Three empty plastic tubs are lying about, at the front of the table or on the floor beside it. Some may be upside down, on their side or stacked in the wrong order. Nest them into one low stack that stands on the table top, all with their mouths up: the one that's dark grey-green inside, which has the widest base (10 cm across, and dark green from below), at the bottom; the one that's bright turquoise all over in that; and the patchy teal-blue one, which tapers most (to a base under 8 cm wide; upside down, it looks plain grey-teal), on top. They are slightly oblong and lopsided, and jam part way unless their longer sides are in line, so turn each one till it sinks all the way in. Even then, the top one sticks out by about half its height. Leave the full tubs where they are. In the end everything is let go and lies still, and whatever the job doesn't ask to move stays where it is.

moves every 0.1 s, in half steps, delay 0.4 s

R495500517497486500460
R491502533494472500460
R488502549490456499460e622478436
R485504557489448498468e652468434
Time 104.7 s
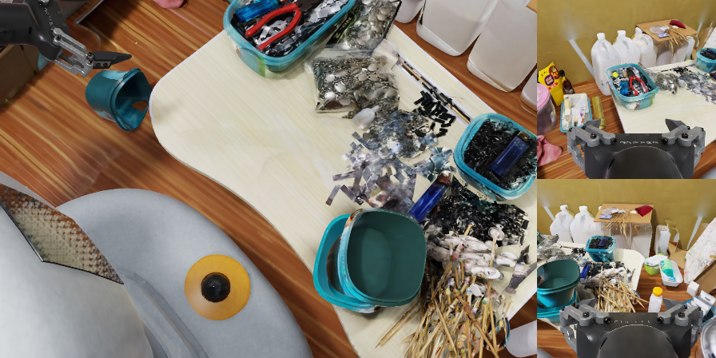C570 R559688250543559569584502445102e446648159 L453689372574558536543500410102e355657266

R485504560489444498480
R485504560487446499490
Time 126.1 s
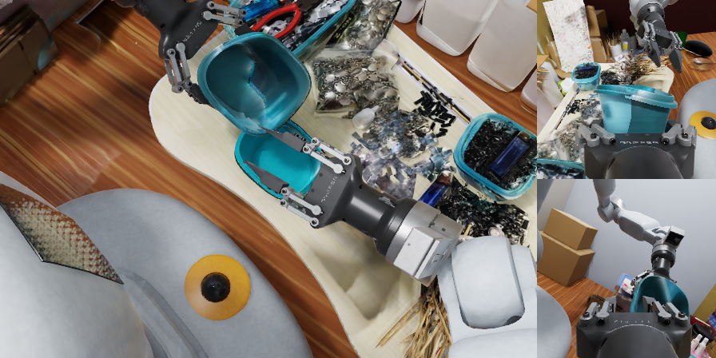C570 R499677324420517557545454577042e556638196 L496688347568559456439512421088e358640353

R486514517499500501482e486530512
R499506510501502501463
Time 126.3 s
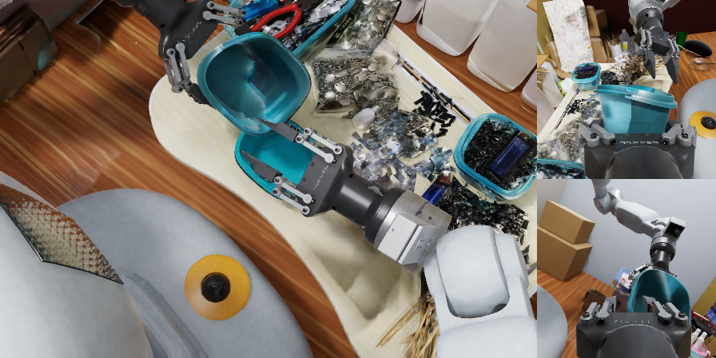C570 R495680329421518559546455576042e556640199 L496688347568559456439512421088e358640353

R503502503500502500472
R500504497500500500484
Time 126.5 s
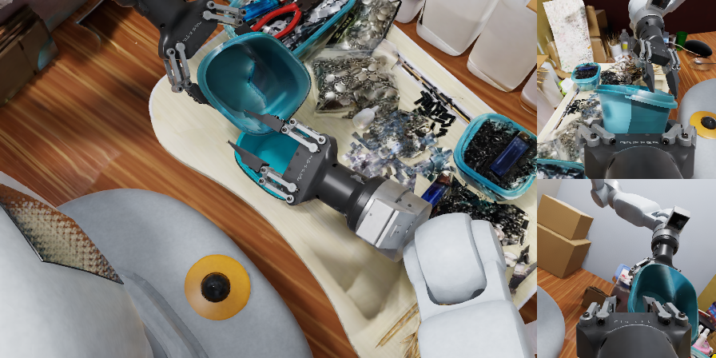C570 R493682332422520559546455577039e555642201 L496688347568559456439512421088e358640353

R501506496497500500491 L502500504
R501506496497500500491 L502500504
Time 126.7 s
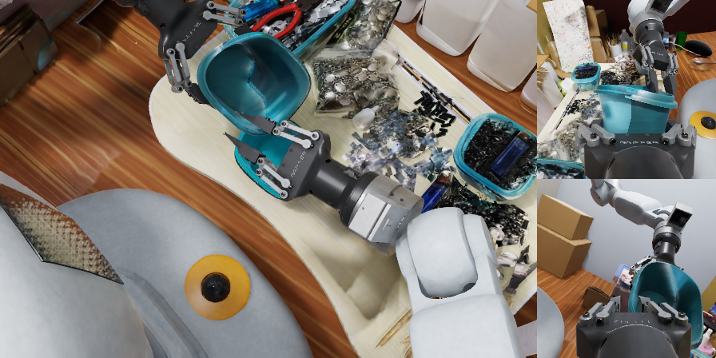C570 R492683334422520559547456577022e554645202 L496688347568559456439512421088e358640353

R500506494499500499491 L502500504
R500506494 L502500504
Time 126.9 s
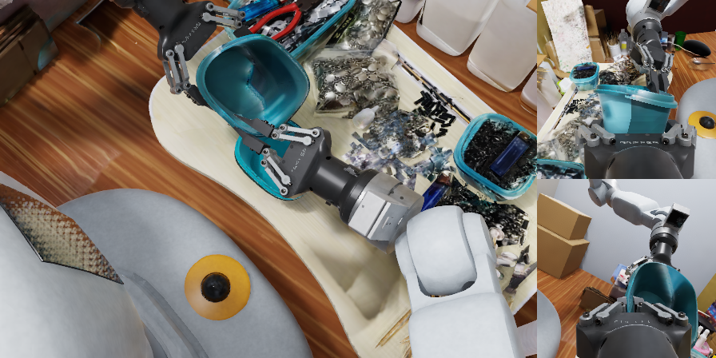C570 R492683334422519560547455576010e554645203 L496688346568559456439511422088e358640353

R501506496 L502500504
R500506497 L502500504
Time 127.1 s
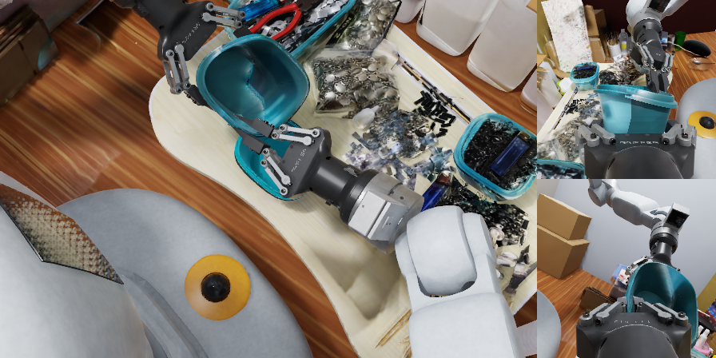C570 R492683334422519560547455576010e554645203 L496688346568559456439511422088e358640353

R500506497 L502500504
R500506497 L502500504
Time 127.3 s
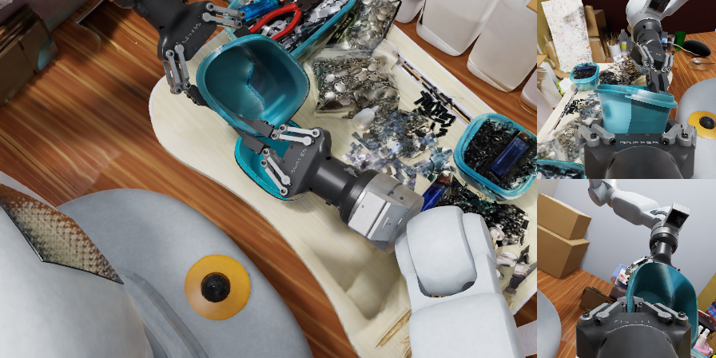C570 R492683334422519560547455576010e554645203 L496688346568559456439512422088e358640353

R500506497 L502500504
R500506497 L502500504
R500506497 L502500504
R500504497 L502498504500498500514
R500502500 L500498506500498500514
L497498506501500499512
R500498500500500500493 L493498502
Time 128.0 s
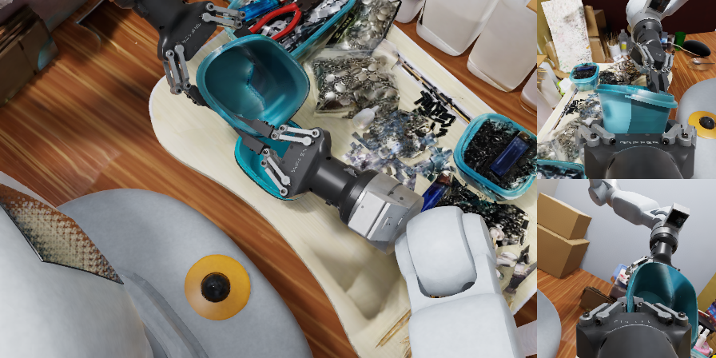C570 R492683334422519560547455576010e554645202 L496688346568559456439512422088e358640353

R508502494490504496493 L472484512
R515506487479506494493 L454468526
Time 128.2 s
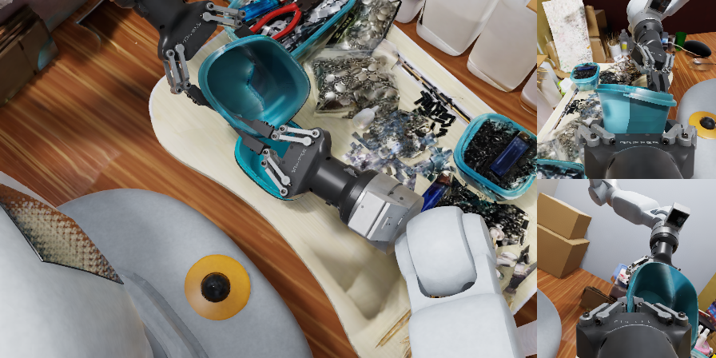C570 R492683334422520560547455576009e554645202 L496688347568559456440512421093e358640353

R519504480469506490493 L438470538499488501500
R523506478463508487493 L431478539496476502500
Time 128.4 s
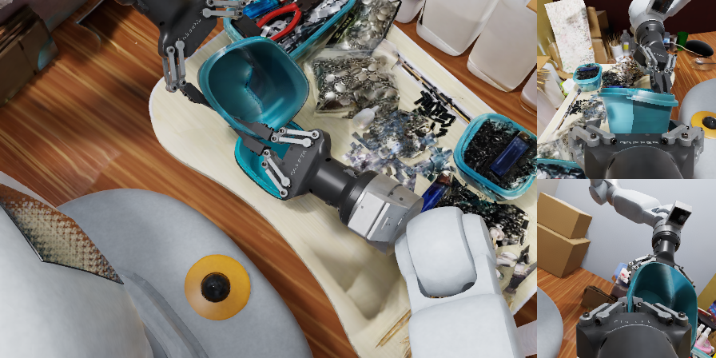C570 R492684334422520559547456577008e554645202 L496687348569559457440513421101e357639353

R525502476463510487493e512472490 L429500529494462503500
R525504474463508487493e511478497 L436512525493450502500
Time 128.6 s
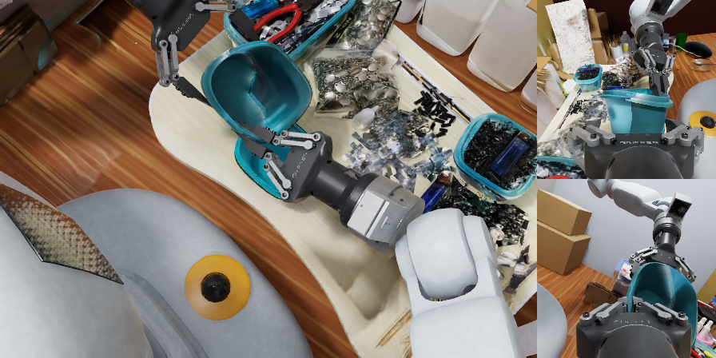C570 R493685333424526559548460578008e554644201 L493684350569558457440513421101e355636352

R522500479467508488493 L437518518492448500500
R522498488471508490493 L440514521493448499500
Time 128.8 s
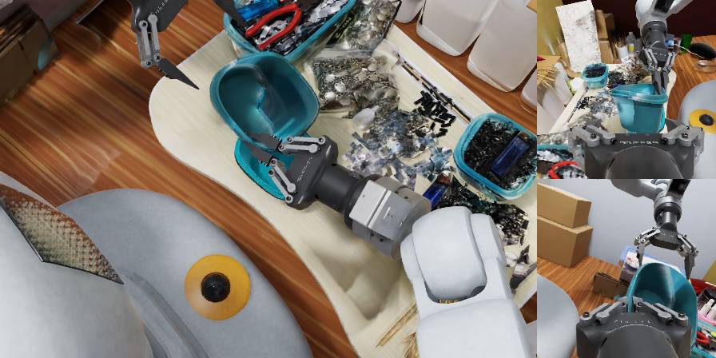C570 R496688329428540557549472582008e556640199 L485681356572558462447512416101e347631346

R514496491480504492493 L440514521493448499500
R508496494486502495493 L441514519493450499500
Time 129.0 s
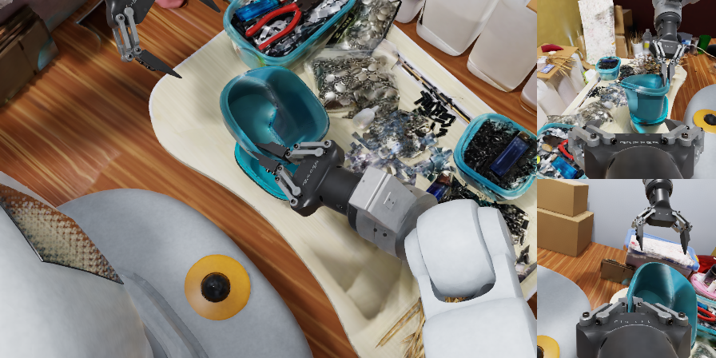C570 R498690326432552552551483584008e557637199 L479682360578558475464510407101e341634334

R501496499494500497493 L441514519493450499500
R499494504 L443514520493448499500
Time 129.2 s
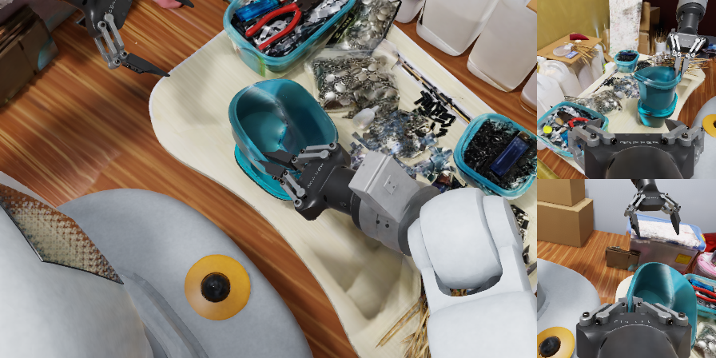C570 R501690324435558548553489584007e558635199 L474683362581557486478508403101e338637322

R497496503 L450514516493454499500
R497494503 L458510510494462500500e510492419
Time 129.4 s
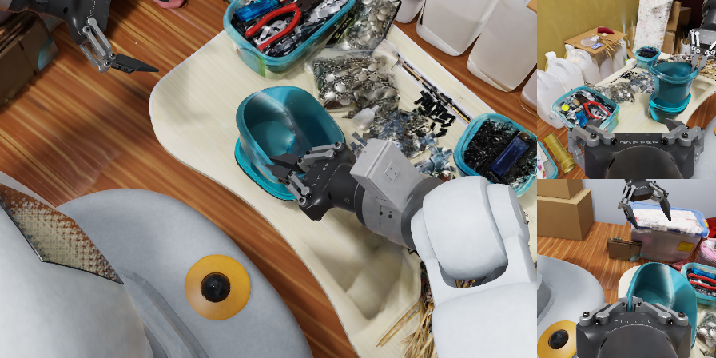C570 R502691323437563545554494584007e559634200 L468685365583556501497506400101e336639307

R497494503 L471508508494472500500e502484450
R497496503 L482506499494482500500
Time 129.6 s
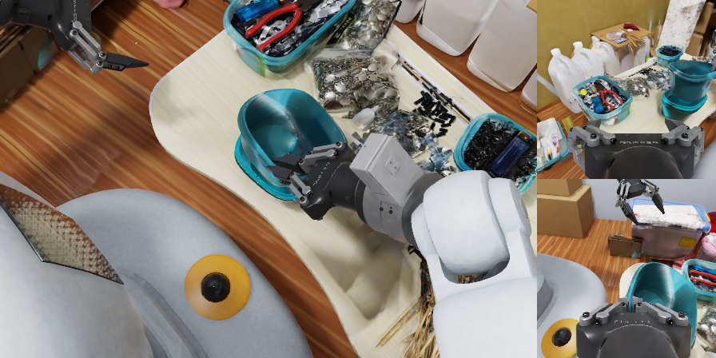C570 R503691323437565544554495584007e560633201 L461687369581556516517504401101e336641293

R499498504 L491504495497492500500
R500498503 L501502490
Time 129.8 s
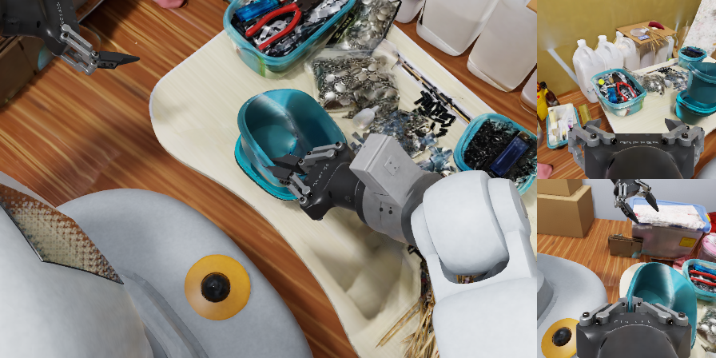C570 R502690323437565544554495584007e560633201 L455688372576557531537502407101e338641281

L503502491
L503502494
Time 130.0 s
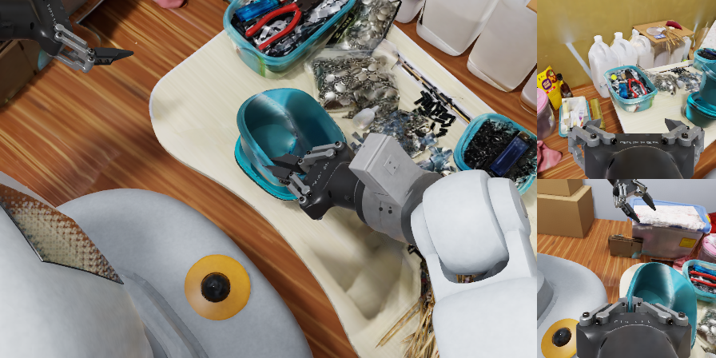C570 R502690323437564544554495584007e560633201 L452689373574557536543501410101e338640277

L503502494
L503502494
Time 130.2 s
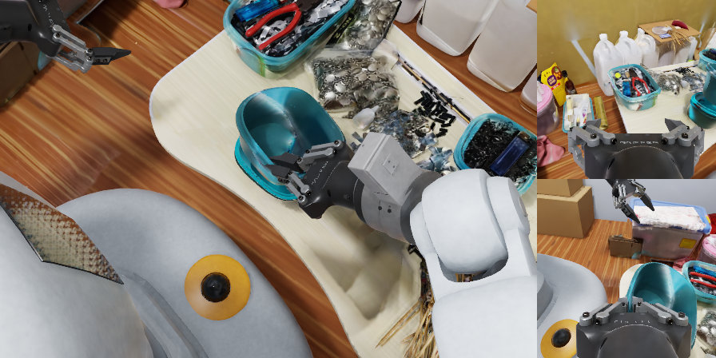C570 R502690323437564544554495584007e560633201 L452689373573557537544501410101e339640276

L503500494
L501500496
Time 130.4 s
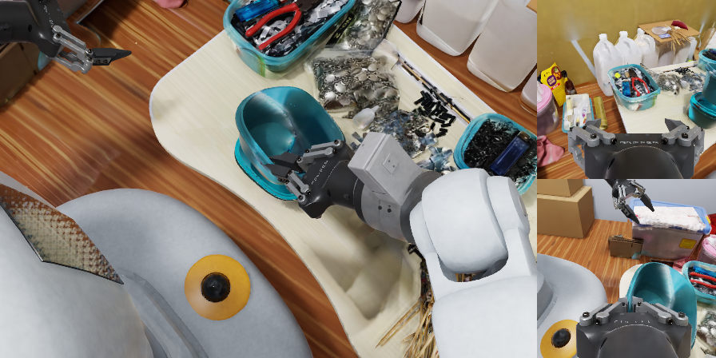C570 R502690323437564544554495584007e560633201 L452689373573557537544501410101e339640276

hold
hold
hold
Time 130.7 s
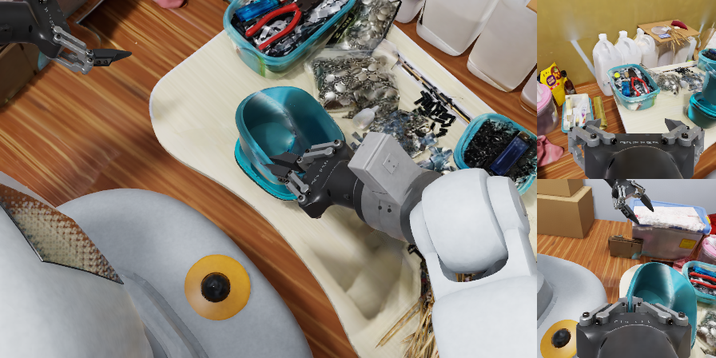C570 R502690323437564544554495584007e560633201 L452689373574557536544500410101e339640276

R501510501495492490493
R503522503492482479493
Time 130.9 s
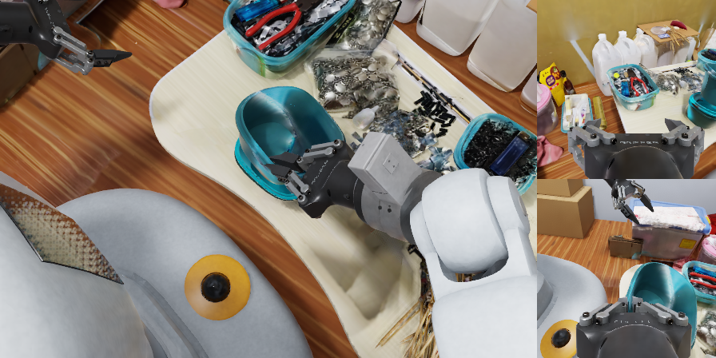C570 R502690323437564544554495584007e560633201 L453689372574557536544500410101e339640276

R499530507494484483493
R500536506497492492493
R500540500
R497536500
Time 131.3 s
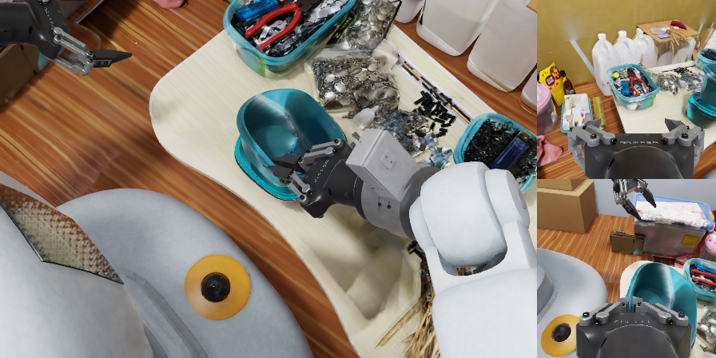C570 R503692323440570538548493588007e561633205 L453689372574557536544500410101e339640276

R496524499
R497510497
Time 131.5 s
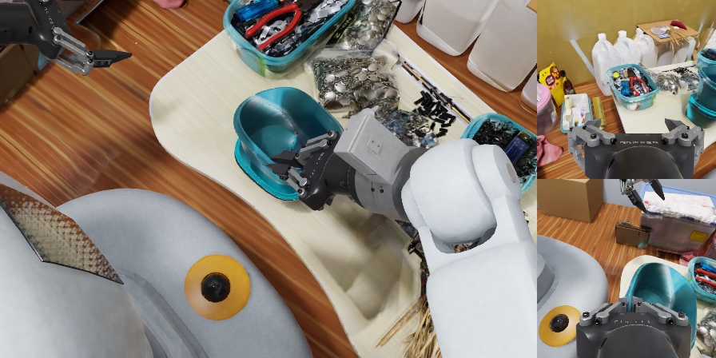C570 R503694324441572537545492589007e561633208 L453689372574557536544500410101e339640276

hold
hold
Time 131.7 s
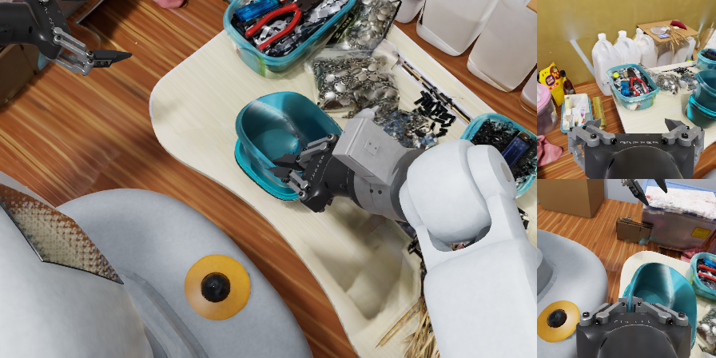C570 R503698324441573536545492589007e561634209 L453689372574557536544500410101e339640276

hold
hold
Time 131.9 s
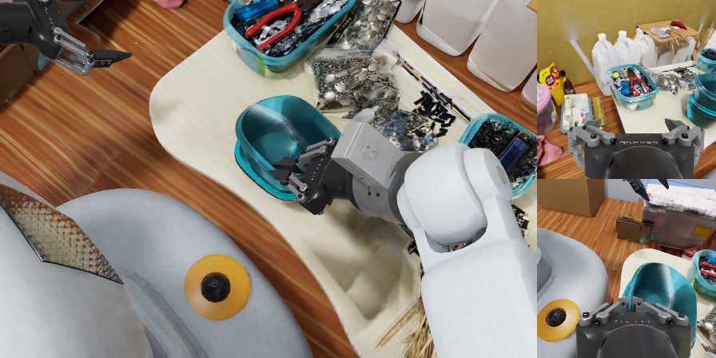C570 R503700324441573536545493589007e561635209 L453689372574557536544500410101e339640276

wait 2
R499506499
R499512499
R499514499
R497510500
R499512499
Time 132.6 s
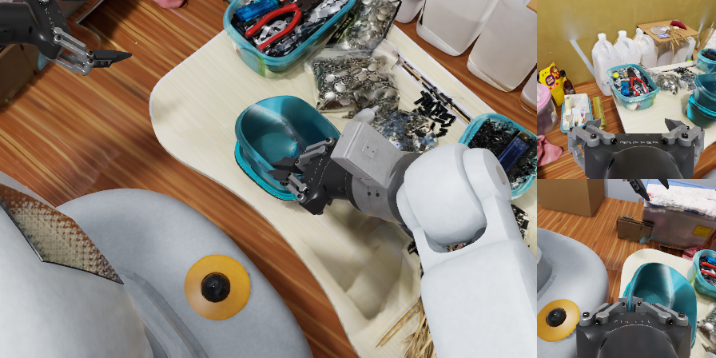C570 R503700324441573535545493589007e561635209 L453689372574557536544500410101e339640276

R500518497
R500520497
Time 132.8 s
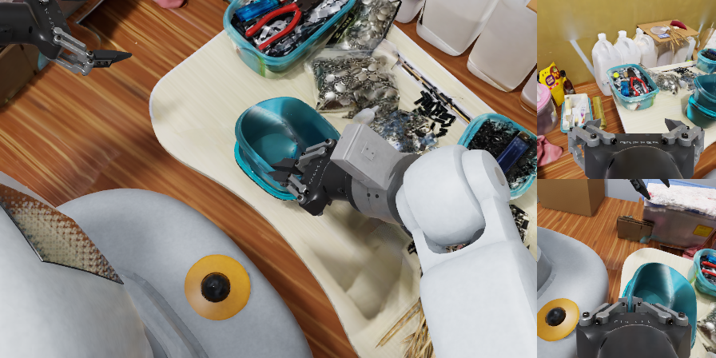C570 R503701324441573536544492589007e561635210 L453689372574557536544500410101e339640276

R500500500500500500493
R500500500
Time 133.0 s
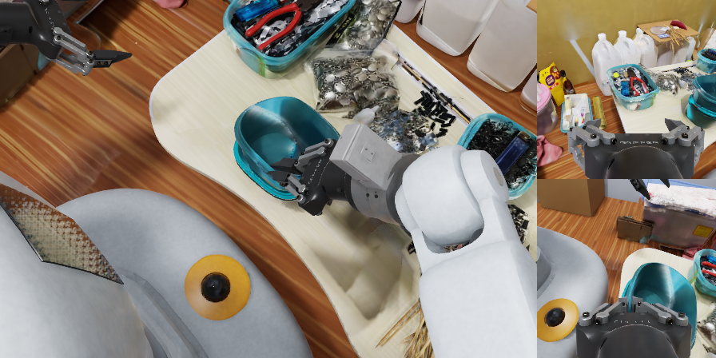C570 R503701325441572536544492589007e561635210 L453689372574557536544500410101e339640276

hold
hold
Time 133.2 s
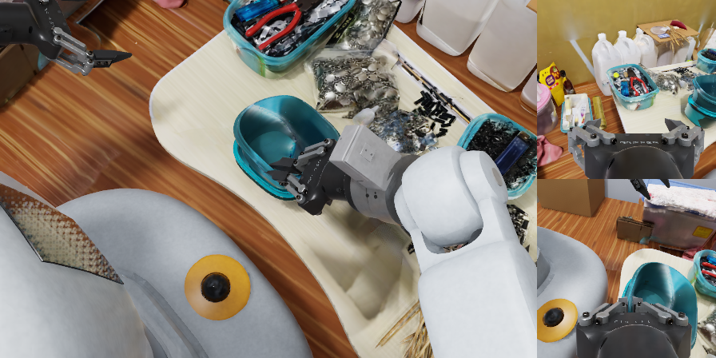C570 R502702325441572536544492589007e561636210 L453689372574557536544500410101e339640276

R501502499500500500519
R501500499500500500519
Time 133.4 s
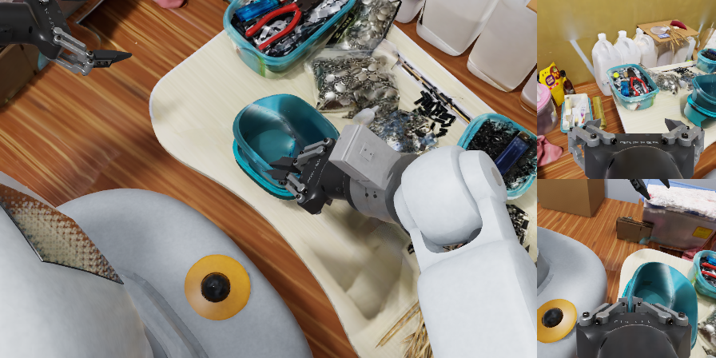C570 R502702325441572536544491589007e561636210 L453689372574557536544500410101e339640276

R503498497500500500516
R501494496500500500506
R505470488
R511446483
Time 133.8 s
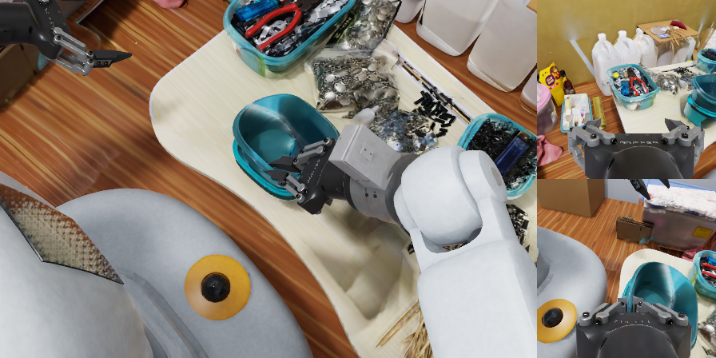C570 R502702325441572536544491589015e561636210 L453689372574557536544500410101e339640276

R523430478
R527430471
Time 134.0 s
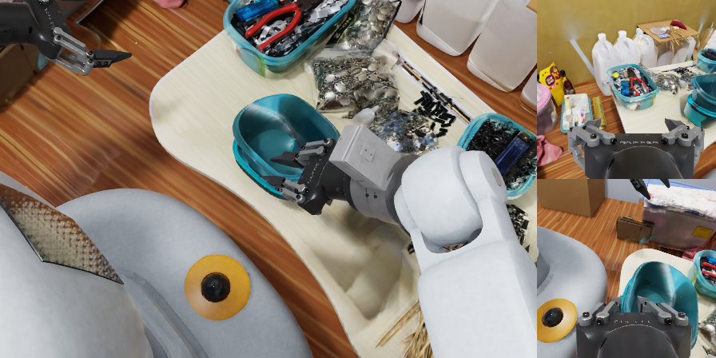C570 R502702325441572536544492589025e561635210 L453689372574557536544500410101e339640276

R546442453
R560452438
